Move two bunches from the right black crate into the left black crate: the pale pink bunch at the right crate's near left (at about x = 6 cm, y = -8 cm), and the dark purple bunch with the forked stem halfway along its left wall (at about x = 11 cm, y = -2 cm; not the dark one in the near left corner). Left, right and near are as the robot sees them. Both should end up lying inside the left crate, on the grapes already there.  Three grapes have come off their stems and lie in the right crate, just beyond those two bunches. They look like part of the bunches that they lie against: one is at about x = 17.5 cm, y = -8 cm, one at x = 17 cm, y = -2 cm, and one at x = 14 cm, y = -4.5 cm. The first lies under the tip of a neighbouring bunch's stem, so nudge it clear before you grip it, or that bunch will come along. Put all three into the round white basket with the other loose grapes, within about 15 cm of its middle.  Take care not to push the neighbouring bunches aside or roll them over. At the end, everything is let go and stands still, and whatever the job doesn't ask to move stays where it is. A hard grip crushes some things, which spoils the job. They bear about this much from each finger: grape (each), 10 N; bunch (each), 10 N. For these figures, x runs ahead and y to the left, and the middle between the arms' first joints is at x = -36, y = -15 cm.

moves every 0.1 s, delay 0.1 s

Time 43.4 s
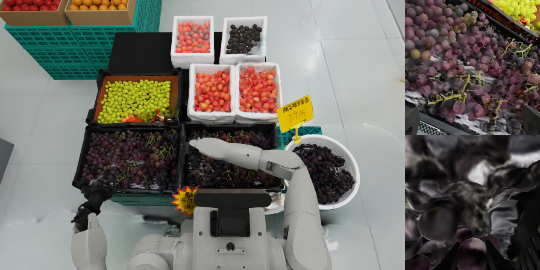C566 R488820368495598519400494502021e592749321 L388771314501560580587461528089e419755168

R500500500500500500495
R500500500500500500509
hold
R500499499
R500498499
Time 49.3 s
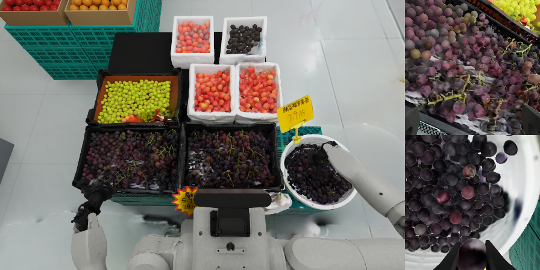C566 R645803342500600502402499521021e678704248 L388771314501560580587461528089e419755168

R539532488498501499500
R530531490
R516528495
R508525498
R504519499
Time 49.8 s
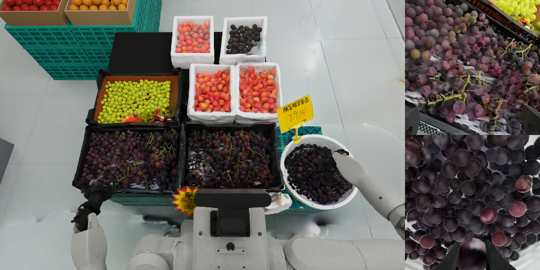C566 R662817337501600501403501523021e678705246 L388771314501560580587461528089e419755168

R503514500
R502507500
R501503500
R501502499
hold
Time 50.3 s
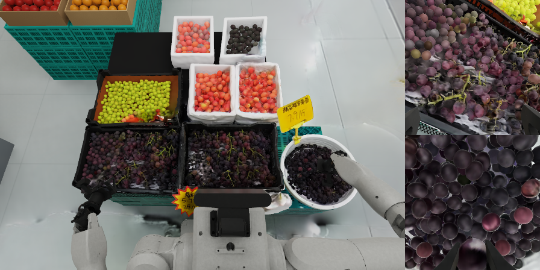C566 R663821337501600500403501522021e677707248 L388771314501560580587461528089e419755168

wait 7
R506510503
R512520506
R515527507
R512528505
R508527505
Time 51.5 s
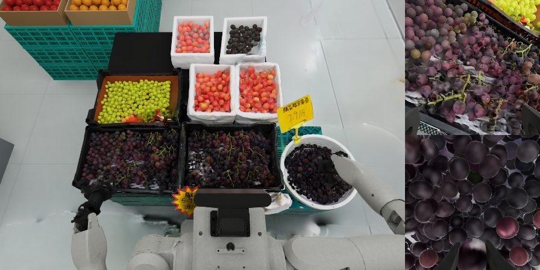C566 R668829339501600501403501522021e676711251 L388771314501560580587461528089e419755168

R507526505
R504524503
R501522501
R499517500
R499513500
